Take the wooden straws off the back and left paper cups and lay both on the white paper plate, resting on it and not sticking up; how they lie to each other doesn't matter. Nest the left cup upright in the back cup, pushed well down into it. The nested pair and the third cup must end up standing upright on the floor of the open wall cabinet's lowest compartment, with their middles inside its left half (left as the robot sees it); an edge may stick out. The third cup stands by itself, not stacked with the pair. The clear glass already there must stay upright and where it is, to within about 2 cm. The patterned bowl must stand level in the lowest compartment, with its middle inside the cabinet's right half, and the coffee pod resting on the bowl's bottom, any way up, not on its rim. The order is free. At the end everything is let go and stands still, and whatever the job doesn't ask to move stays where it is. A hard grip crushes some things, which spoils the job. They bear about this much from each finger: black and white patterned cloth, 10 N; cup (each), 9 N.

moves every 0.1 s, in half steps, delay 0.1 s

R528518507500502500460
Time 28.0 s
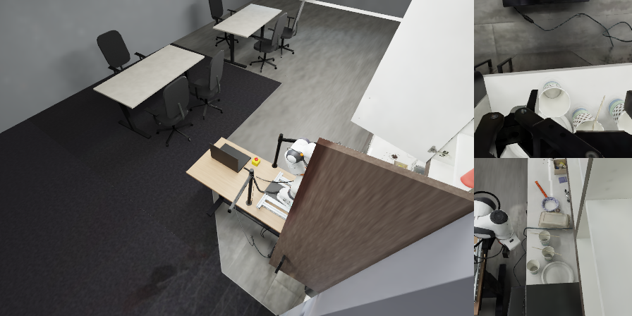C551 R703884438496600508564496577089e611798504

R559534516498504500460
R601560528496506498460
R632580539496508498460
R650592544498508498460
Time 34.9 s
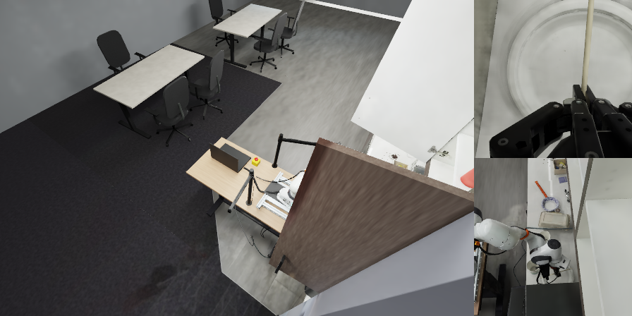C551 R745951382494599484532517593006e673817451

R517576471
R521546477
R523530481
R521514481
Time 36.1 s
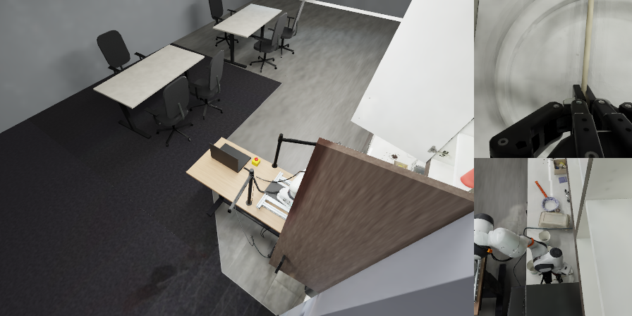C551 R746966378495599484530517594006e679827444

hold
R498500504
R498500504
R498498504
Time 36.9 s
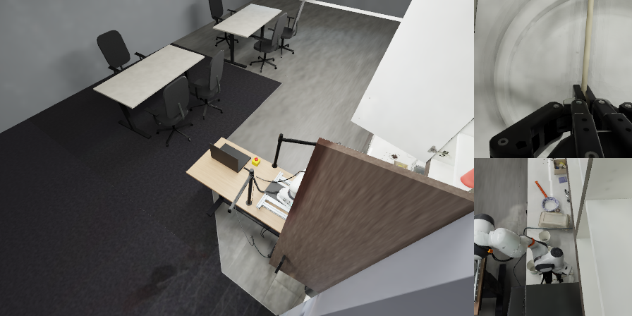C551 R747967378494599484531517593006e679828444

hold
R498498500500500500514
R498498500500500500508
R498498502500500500507
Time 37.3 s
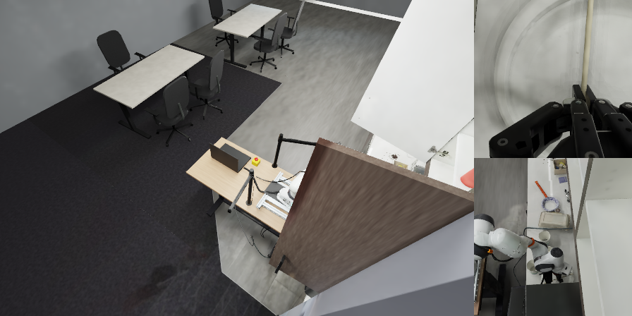C551 R747967378495599484531517593011e679828444

hold
hold
hold
hold
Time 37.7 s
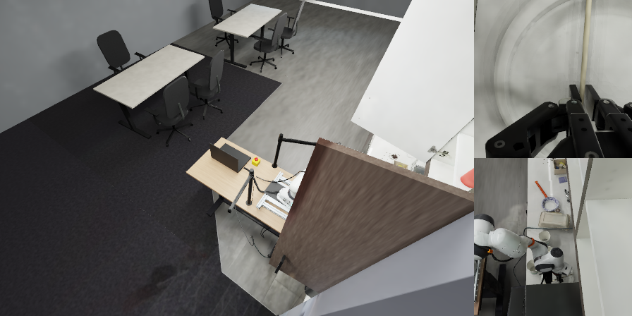C551 R747967378495599484531517593013e679827444

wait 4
R498480500
R498460500
R500430510
R505408520
R505376536
R506352550
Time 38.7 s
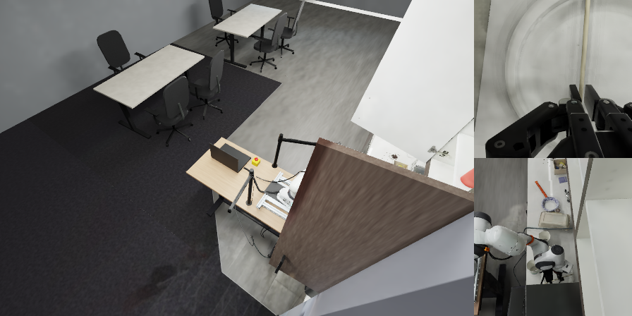C551 R748958378494598483531518593013e676823447

R507346572
R508348590
R507380610508520496500
R507410622512540492500
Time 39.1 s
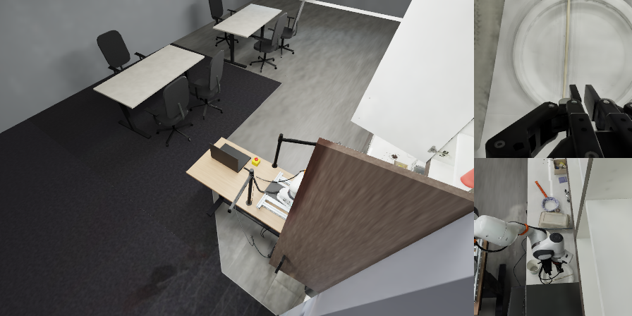C551 R751935386494598483532518593013e670812456

R508444636516556489509
R508468642517566487509
R508482650517570487506
R510488654517572487500
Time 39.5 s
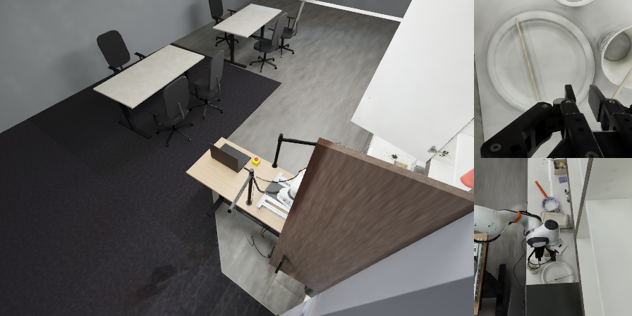C551 R753925404495599490556511582023e664805465

R507490632515560487500
R505490610514550489500
R501492566510532492500
R501494534506520492500
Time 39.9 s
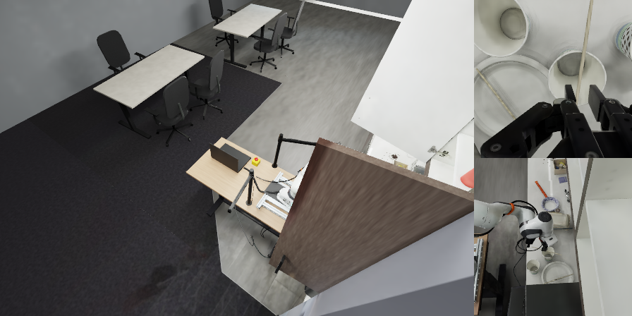C551 R754924424497600498578504563022e661802471

R502498512504510494500
R506500506504506494500
R508500504504504494500
R508500504504504494500
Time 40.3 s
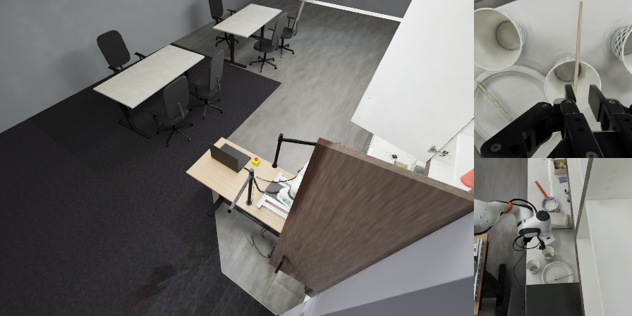C551 R753923426497600499581503559022e660801473

R508500502502502494500
R504500500
hold
hold
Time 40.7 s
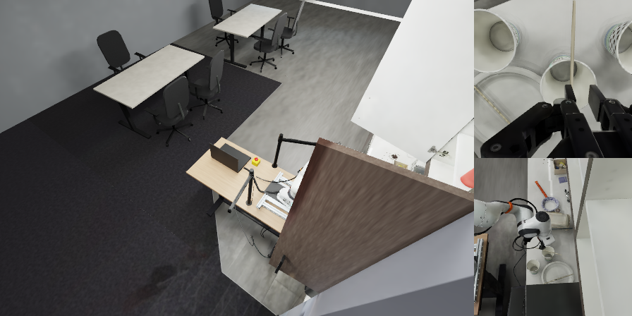C551 R754923426500600500582500557022e660801473

hold
hold
hold
hold
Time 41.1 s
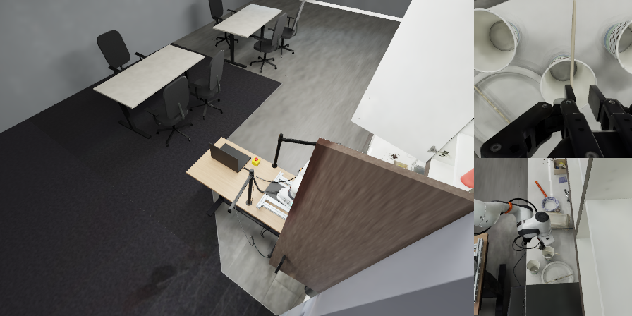C551 R754923426500600500582500557022e660801473

R508528490
R515556479
R521578471
R527594467500498502500
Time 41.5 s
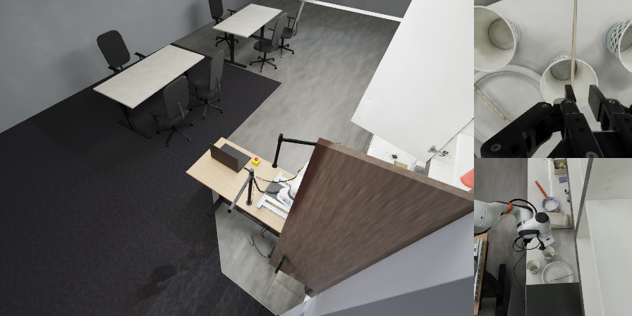C551 R755926426501600500582499558022e661802472

R525586471
R525572475
R523558481
R521550483
